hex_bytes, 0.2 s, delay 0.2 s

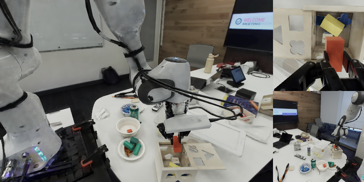R 162 439 395, 14 99 -1, -99 13 -5, 29. Camera 636, 0 46 89, 100 0 0

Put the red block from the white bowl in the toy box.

8038028058128087FBFFF
